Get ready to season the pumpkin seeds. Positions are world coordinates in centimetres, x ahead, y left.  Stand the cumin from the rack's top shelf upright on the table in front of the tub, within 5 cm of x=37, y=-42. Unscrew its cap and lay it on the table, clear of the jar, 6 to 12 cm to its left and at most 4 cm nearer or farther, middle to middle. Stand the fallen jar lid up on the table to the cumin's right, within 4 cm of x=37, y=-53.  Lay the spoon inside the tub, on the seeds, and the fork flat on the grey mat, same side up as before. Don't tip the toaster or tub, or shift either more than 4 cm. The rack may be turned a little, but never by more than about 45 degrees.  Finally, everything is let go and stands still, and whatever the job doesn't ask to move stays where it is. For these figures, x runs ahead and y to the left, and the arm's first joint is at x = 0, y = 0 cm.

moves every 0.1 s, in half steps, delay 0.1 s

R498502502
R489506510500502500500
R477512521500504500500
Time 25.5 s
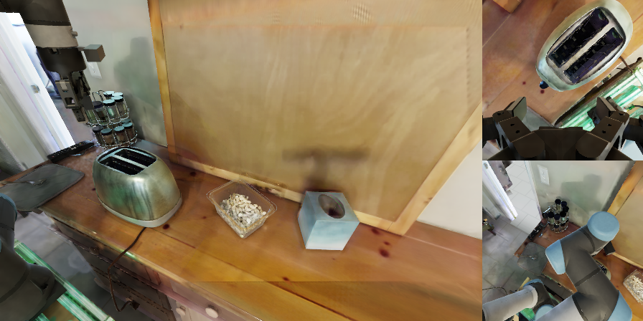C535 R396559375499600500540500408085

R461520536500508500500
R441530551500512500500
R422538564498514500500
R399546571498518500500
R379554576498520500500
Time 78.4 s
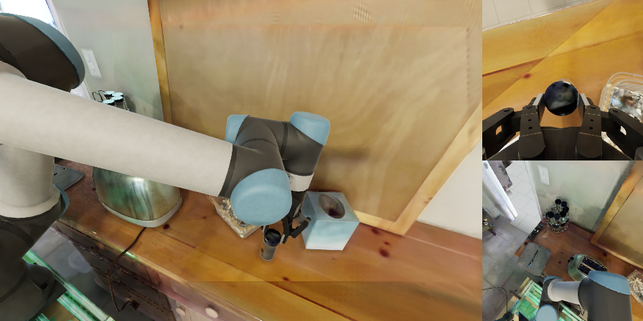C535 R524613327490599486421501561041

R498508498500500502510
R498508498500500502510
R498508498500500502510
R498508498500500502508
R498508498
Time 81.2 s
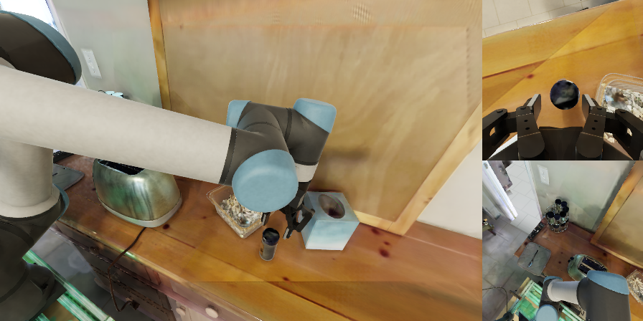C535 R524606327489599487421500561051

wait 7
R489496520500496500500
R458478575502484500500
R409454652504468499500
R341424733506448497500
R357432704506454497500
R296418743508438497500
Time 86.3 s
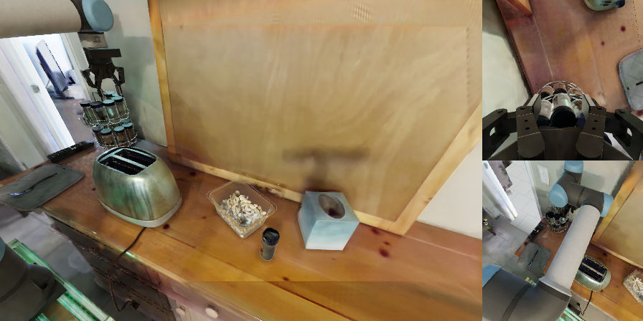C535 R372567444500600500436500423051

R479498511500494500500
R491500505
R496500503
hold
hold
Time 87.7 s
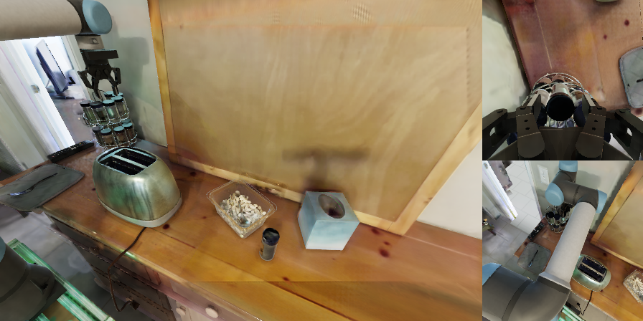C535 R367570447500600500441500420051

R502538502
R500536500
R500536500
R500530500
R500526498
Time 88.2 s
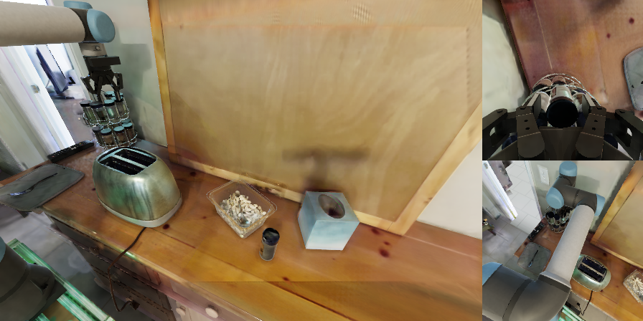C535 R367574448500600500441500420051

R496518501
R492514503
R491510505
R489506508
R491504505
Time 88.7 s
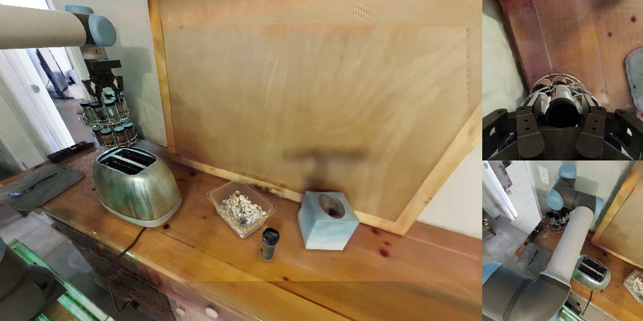C535 R366577448500600500441500420051

R495502505
R496502503500500500460
R498502500500500500460
R498500500500500500460
hold
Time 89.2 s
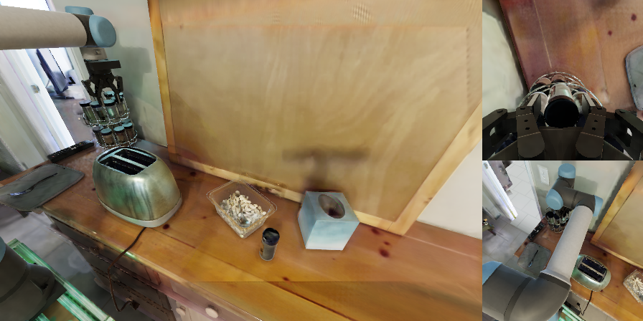C535 R366577449500600500441500420051

R500500500500500500460
R500500500500500500460
R500500500500500500460
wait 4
R500488500
R502476498
R502466498
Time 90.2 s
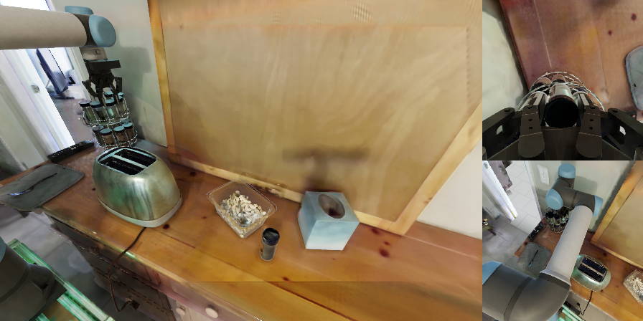C535 R366577449500600500441500420040

R502458498
R502452498
R504448497
R504446497
R504450497
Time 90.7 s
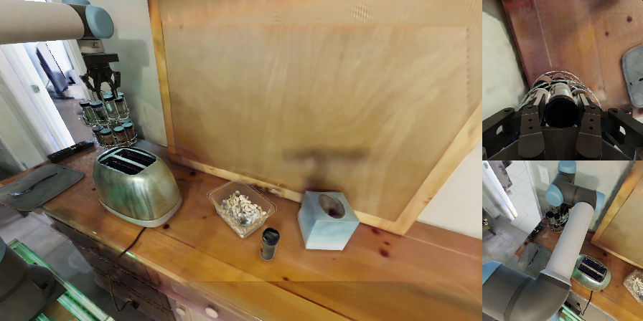C535 R365572449500600500441500420040

R504462497
R504474499
R504484499
R504490499
R502494500
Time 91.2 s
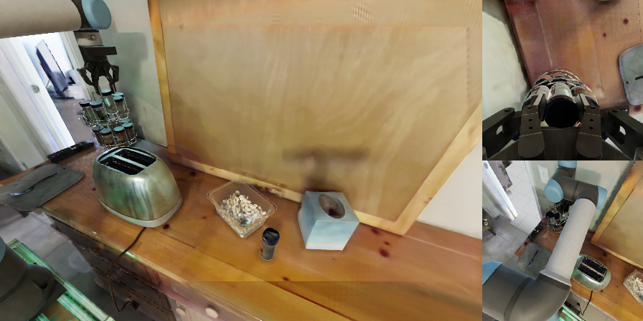C535 R366566449500600500441500420040

R502496500
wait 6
R504500497500502500490
R515498494500510500490
R534496485500520500490
R555492474500534500490
R578490463500548500490
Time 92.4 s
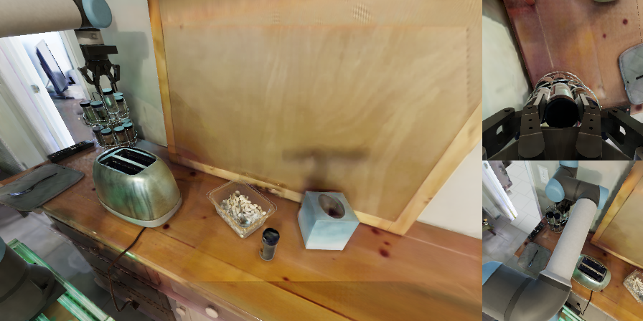C535 R368565448500600500438500422040

R600488449500562500490
R618486435500576500490
R634484420500590500490
R646484404500602500490
R654482391500612502490
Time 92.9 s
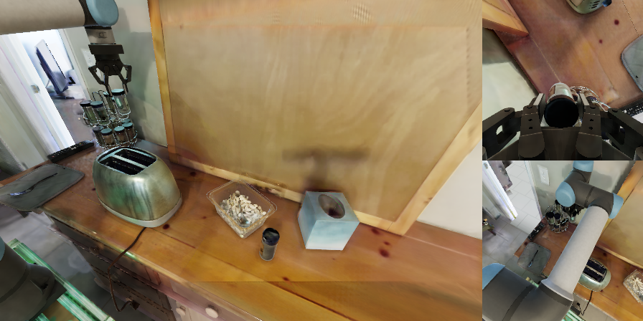C535 R383563441500600500415500447040

R658484376500620502490
R658484362500628502490
R655486351500634500490
R649488339500638500490
R640490333500642500490
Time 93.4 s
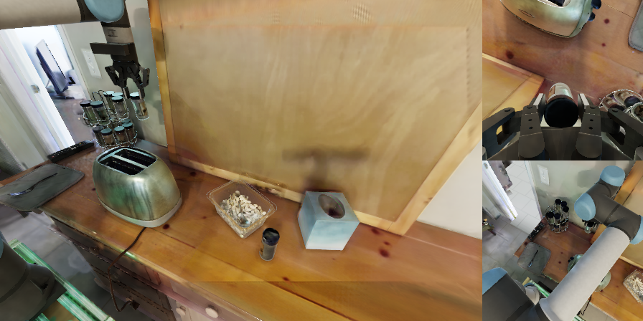C535 R405561425500600500400500500040

R629492326500644500490
R616494322500646502490
R602498320500646502490
R587500320500644502490
R574504324500642502490
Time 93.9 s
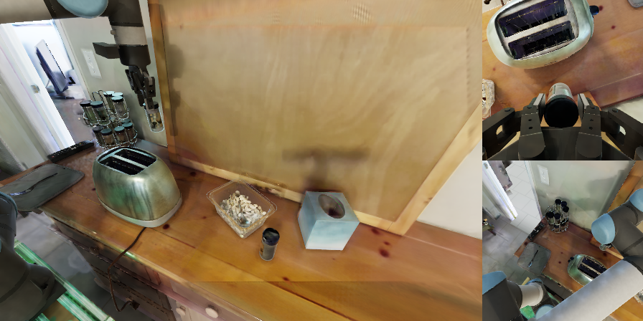C535 R427559397500600500432500574040

R561506330500638500490
R548508338500632500490
R537510347500626500490
R526510359500616502490
R518512372500608502490
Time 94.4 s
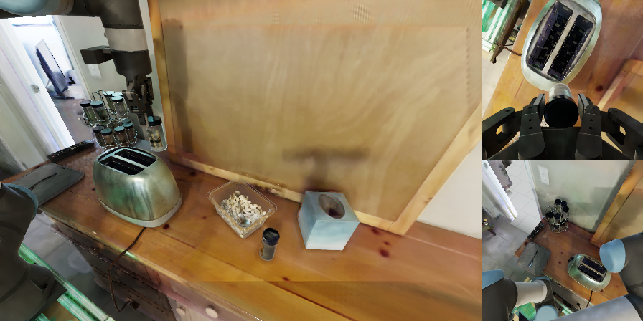C535 R437559372501600500497500600040

R512512387500596502490
R507512404500584502490
R503510421500572502490
R501510437500556500490
R500508456500540500490
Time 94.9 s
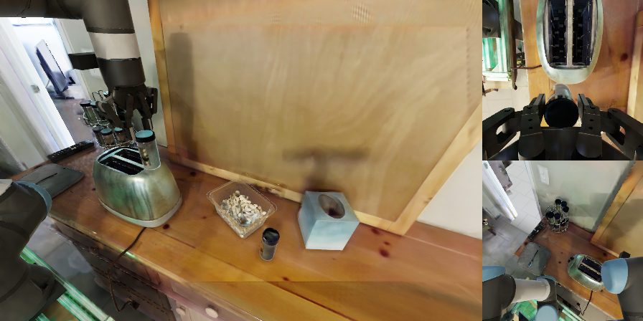C535 R439560355500600500544500590040

R498508472500526500490
R498506484500514500490
R497504492500508502490
R497504496
R498504498
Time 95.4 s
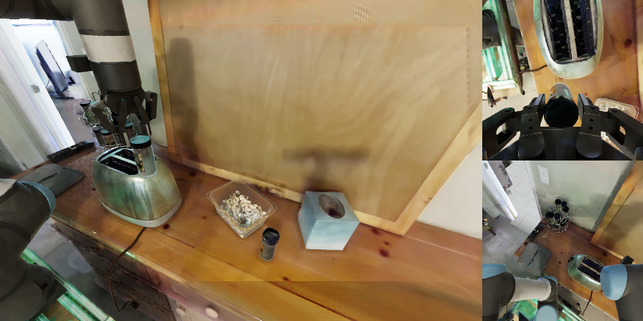C535 R439560351501600500556499583040

R498504500
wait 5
R516508500500504500490
R554536496498518500490
R608576491498536500490
R665626479500558498490
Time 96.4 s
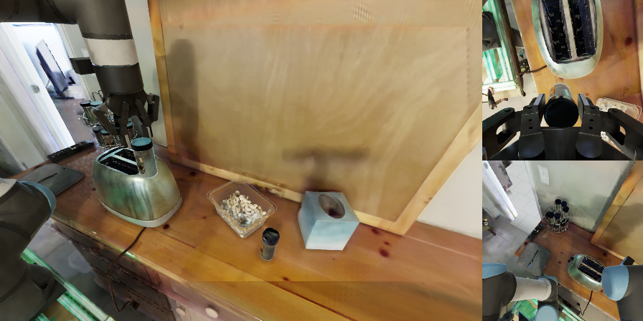C535 R440562351500600500558500582040

R707674464500576498490
R671648468500564498490
R677676455500574500490
R672694443500578500490
R632658451500562500490
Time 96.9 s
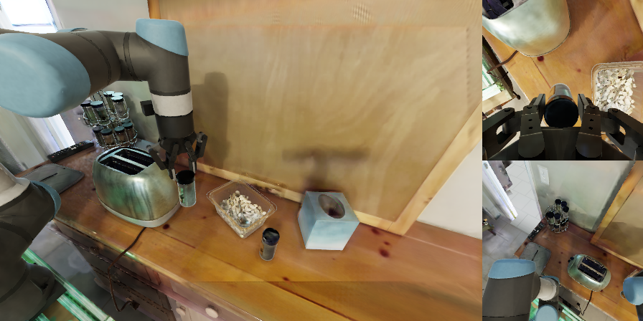C535 R467584347500600500582500557040

R625670444500564500490
R607658444500558500490
R584636452500548500490
R559598463500536500490
R535560477500522500490
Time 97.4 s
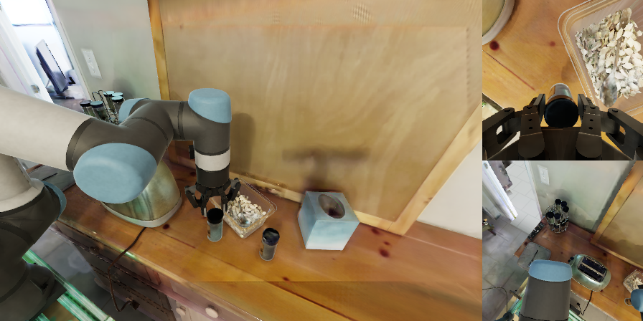C535 R485608339500600500596500528040

R518532487500512500490
R509516493
R506508497
R504504497
R502502498
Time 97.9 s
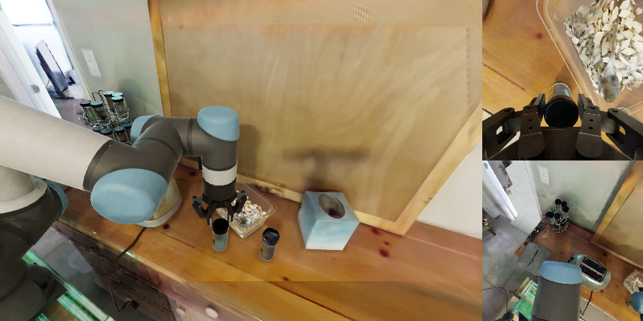C535 R489614337500600500598500521040

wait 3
R500510500
R500518500
R500518500
R500516500
R496516499498484502490
R492514499498468502490
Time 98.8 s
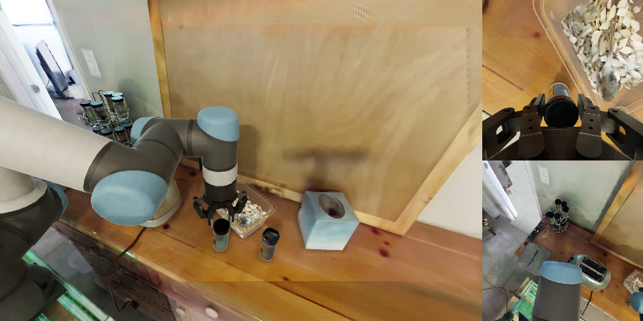C535 R489614337501600500598499521040

R490514497498452502490
R490514497498442502490
R488512498500436502490
R488510498500434502490
R487510496500434502490
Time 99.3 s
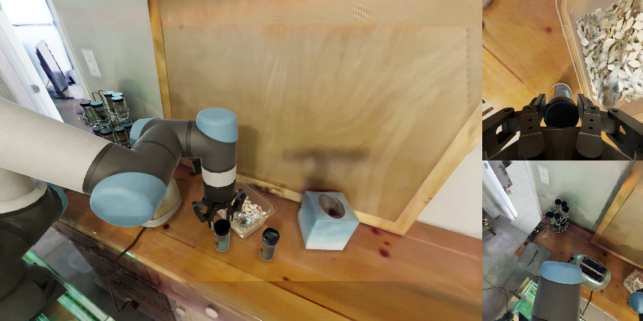C535 R489615336501600500592499540040

R487510496501434504490
R487508496501434504490
R487508496499434504490
R487508494498434502490
R487508494498432502490
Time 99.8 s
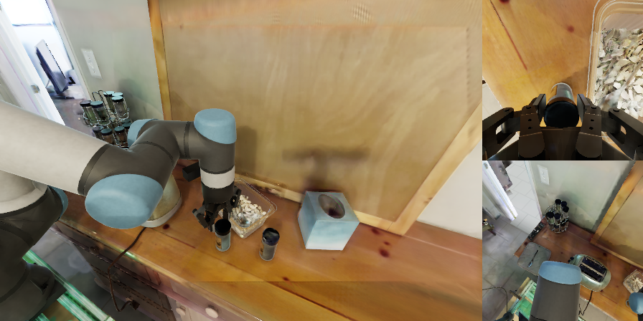C535 R488615336501600500570499571040

R487508494500432502490
R489508492500432502490
R489508492501432504490
R489508492499434504490
R491508491499434504490
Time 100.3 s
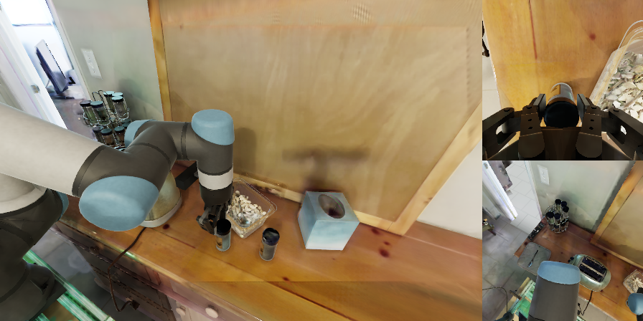C535 R487615335501600500544499590039

R491508493498434502490
R491508491500434502490
R491508491500432502490
R493508491500432502490
R493508491499432504490
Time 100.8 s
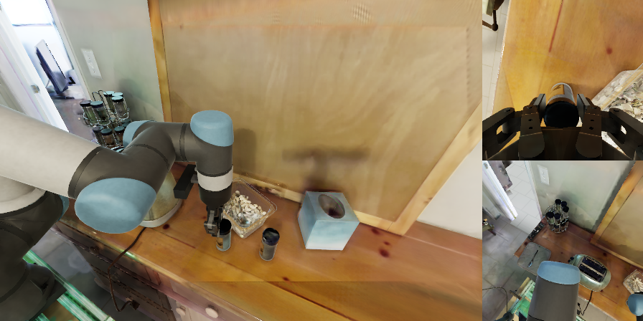C535 R487615333502600500508500600039

R493508493499434504490
R493508491499434504490
R495508491499434504490
R495508491498434502490
R495508491498432502490
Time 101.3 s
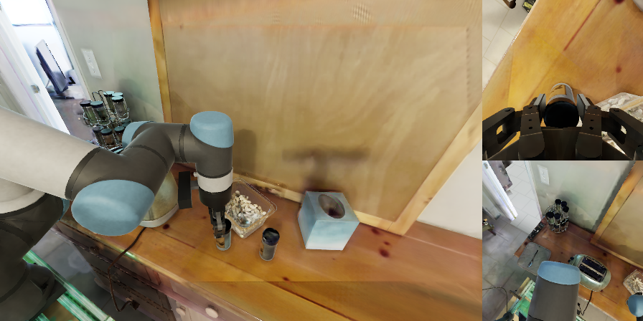C535 R487615332501600500473500596039

R497508490498432502490
R495508493501448504490
R495508495501466504490
R493496495501480504490
R493484497499490504490
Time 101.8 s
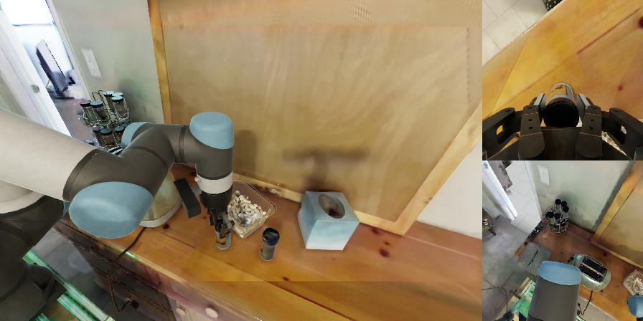C535 R487615332502600500447501585039

R493472497
R496460499
R500452498
R500452500
R502460500
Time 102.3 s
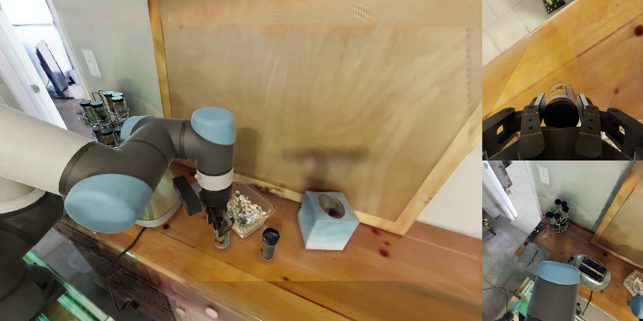C535 R486612331499600500444499583039

R502470500
R502480500
R502486500
R502488500
R502490500
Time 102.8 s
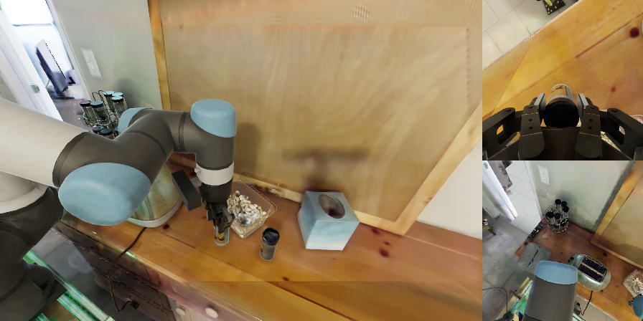C535 R486609331499600500444499583039

R502492500
R502496502
hold
hold
hold
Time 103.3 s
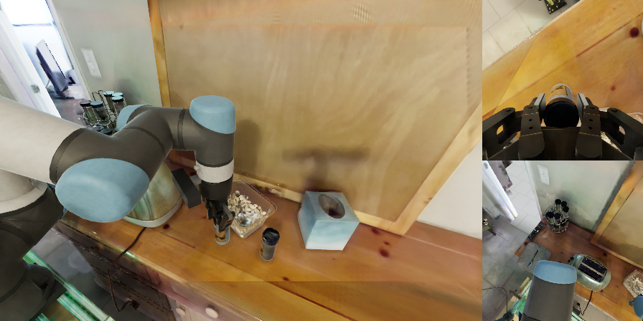C535 R486607331500600500443500582039

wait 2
R500510500
R500516500
R498522500
R498524500
R498526500
R498524498
R498524498
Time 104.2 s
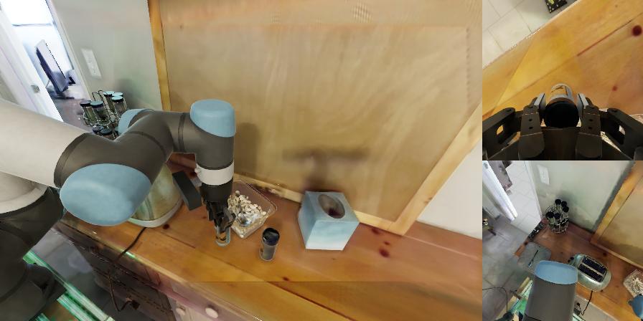C535 R487609331500600500443500582039

R496522499
R496522499
R496520501
R498518500
R498518500
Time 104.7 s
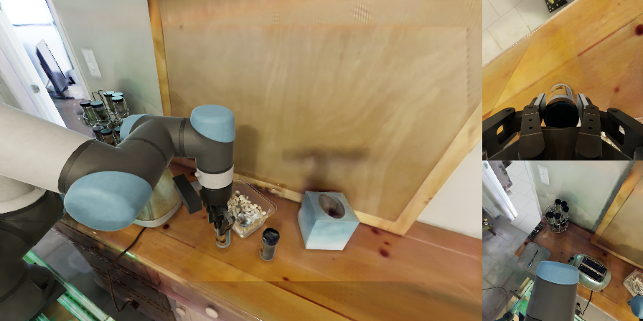C535 R487612331500600500443500582039

R498516498
R496516499
R496516499
R496514499
R496514499
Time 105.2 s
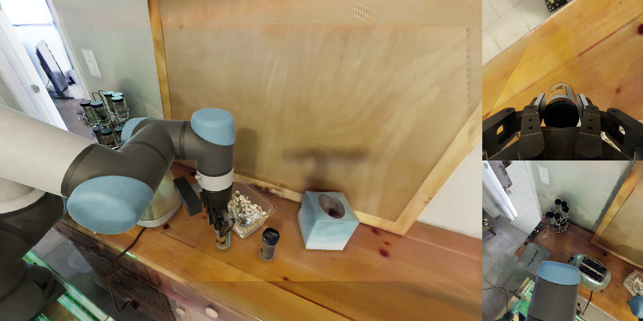C535 R487613331500600500443500582039

R498514500
R498514500
R498514498
R498514498
R496516499
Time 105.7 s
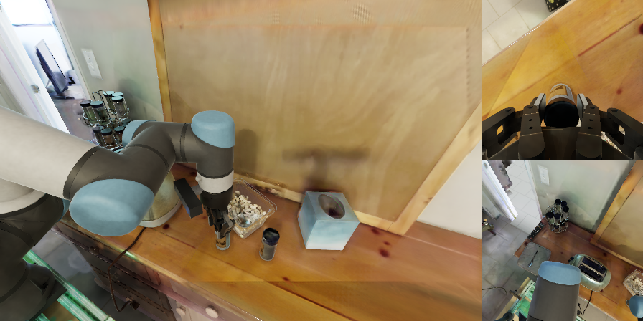C535 R487614331500600500443500582039

R496514499
R496512499
R496512499
R494510499
R494510499
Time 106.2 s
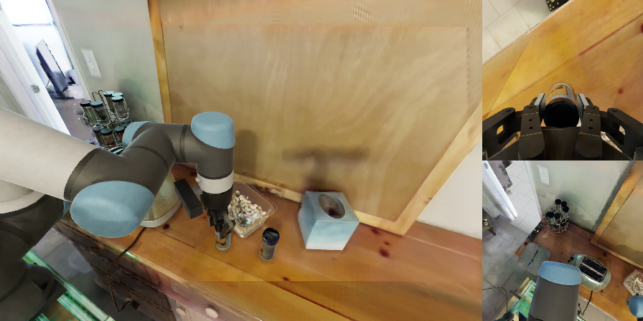C535 R487615331501600500443501582039

R494510499
R494510499
R494510499
R494510499
R494510499
R494510499
R494510499
R494510499
R494510499
R495510497500484502490
R497510494500468502490
R499510494500454502490
R499510492500444502490
R501510492500438502490
R503510492501434504490
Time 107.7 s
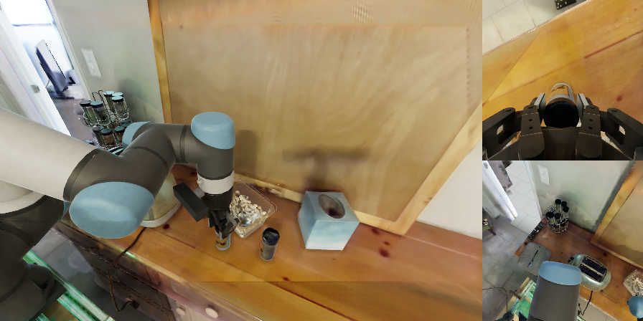C535 R487615331501600500430501572039

R503510492501434504490
R505510491501432504490
R505510493501434504490
R505510493500434502490
R505510495500434502490
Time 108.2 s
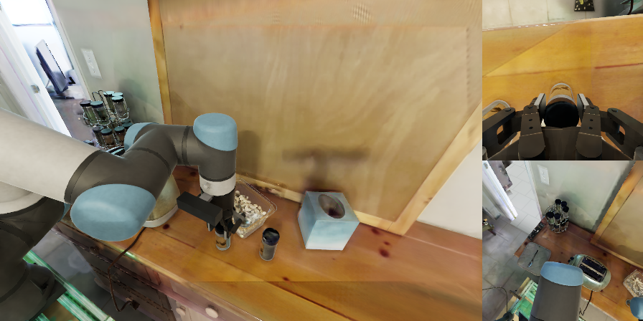C535 R488615330501600500412501547039

R505510495500432502490
R505510495500432502490
R508510497501432504490
R508510497501432504490
R508510497501434504490
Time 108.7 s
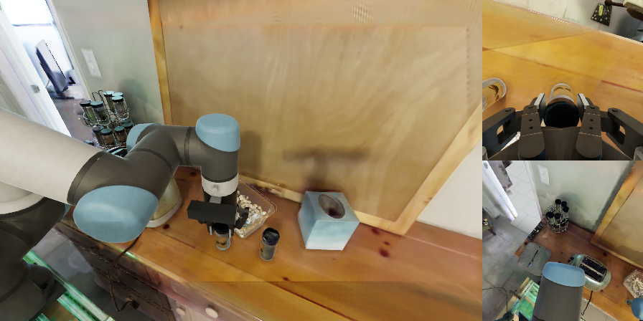C535 R490615329501600500401501513039

R504510497500450502490
R502510498500466502490
R500498498500480502490
R498486498500490502490
R498474498
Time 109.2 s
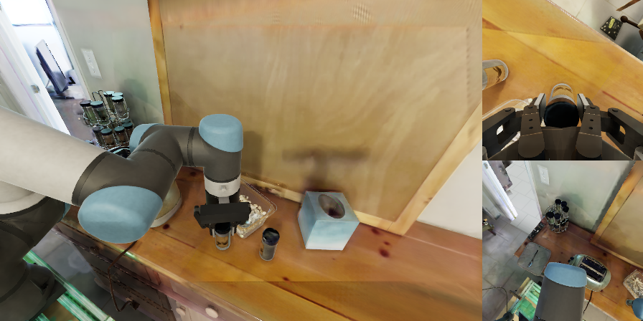C535 R491615329501600500401501485039

R498464498
R498456498
R500458498
R500468498
R500478498
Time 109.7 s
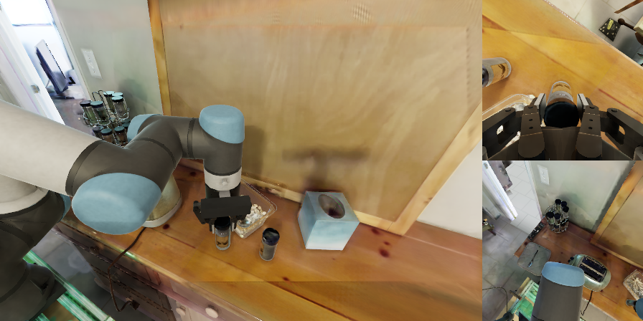C535 R491610329500600500401500484039

R500486498
R500492498
R500496498
hold
hold
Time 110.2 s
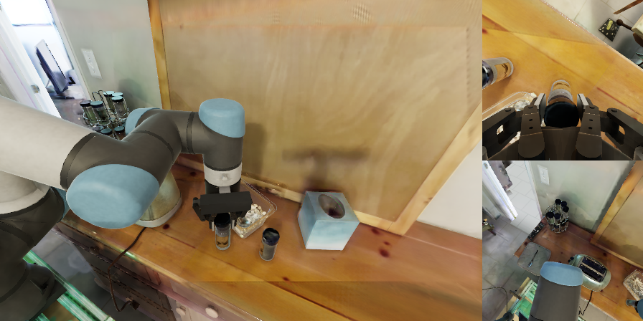C535 R491608329500600500401500484039

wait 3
R496502501500504500490
R484502504500512500490
R467502511500524500490
R448504516500538502490
R428506522500552502490
R413508527500562502490
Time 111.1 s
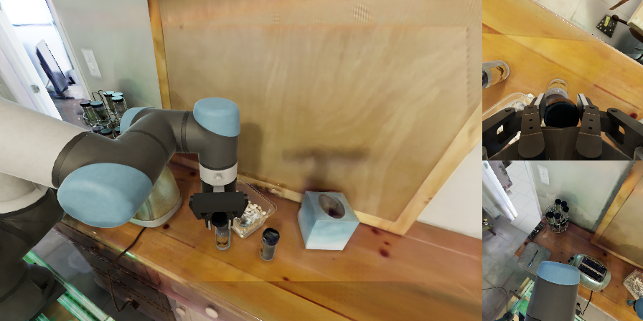C535 R488608330500600500400500493039

R401510528500570500490
R397512529500572500490
R399514529500572500490
R405514526500566500490
R418514522500556500490
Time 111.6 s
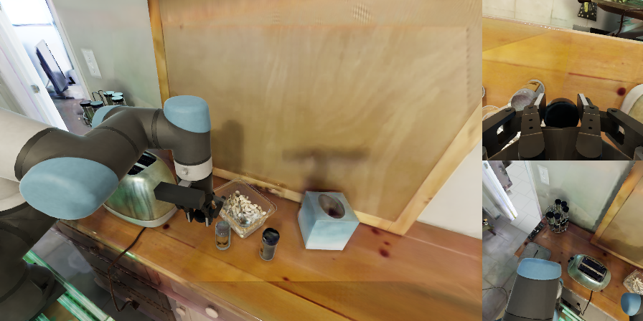C535 R474609333500600500404500528039

R437512515500542500490
R459510510500528502490
R475506508500516502490
R484504504500508502490
R490504503
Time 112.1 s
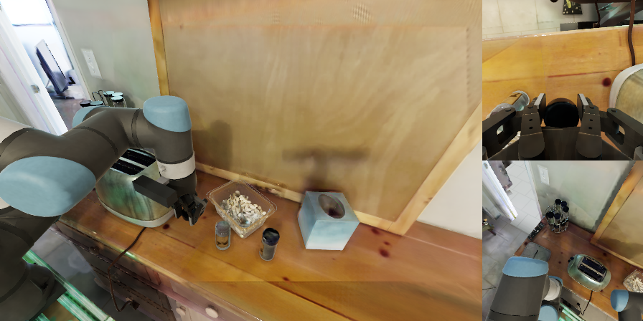C535 R466610335500600500412500547039

R494504503
R494504503
R496504503
R496502503
hold
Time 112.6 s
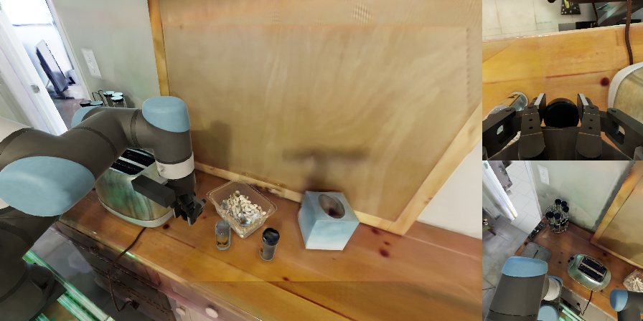C535 R465610336500600501412500548039

hold
hold
R506530499
R508596499
R506658499
R500674498
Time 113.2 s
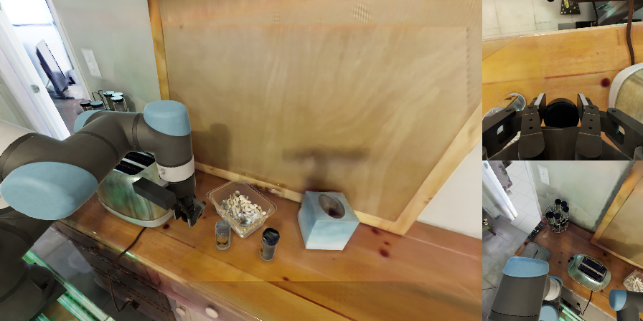C535 R465614336500600501412499548039

R496640499
R494592499
R496552499
R498526498
R500512498
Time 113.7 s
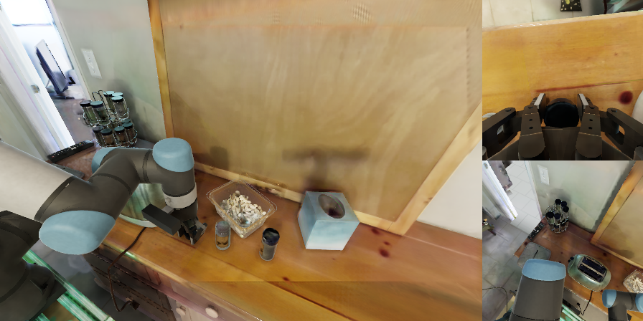C535 R465633336500600501412500548038

R502506500
R502504500
hold
hold
hold
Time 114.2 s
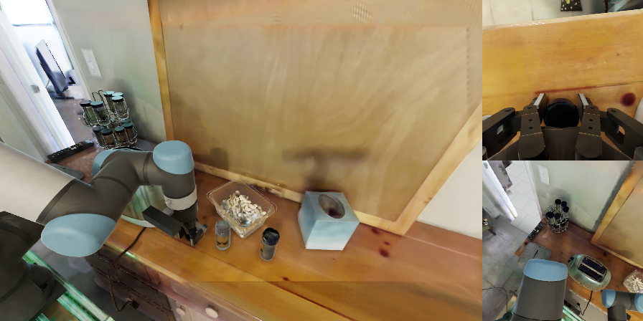C535 R465634336500600500412500548039

hold
R500500500500500500540
R500500500500500500540
R500500500500500500540
R500500500500500500540
R500500498500500500540
